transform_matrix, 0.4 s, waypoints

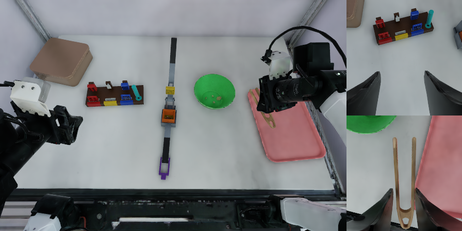R 307 -287 177, 48 16 -86, 30 -95 -1, 26. L 231 269 249, 89 -18 -42, -20 -98 0, 61. Camera 1 4 715, 44 -2 -90, 0 -100 2
right matrix: 0.825 0.299 0.479 0.307 0.254 -0.954 0.158 -0.287 0.504 -0.008 -0.864 0.177; gripper: 0.026
left matrix: 0.409 -0.200 0.890 0.231 -0.084 -0.980 -0.181 0.269 0.909 -0.001 -0.417 0.249; gripper: 0.061

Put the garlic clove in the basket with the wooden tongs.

right matrix: 0.798 0.146 0.585 0.319 0.120 -0.989 0.083 -0.384 0.591 0.004 -0.807 0.074; gripper: 0.024
left matrix: 0.407 -0.200 0.891 0.231 -0.085 -0.980 -0.181 0.269 0.909 -0.002 -0.416 0.249
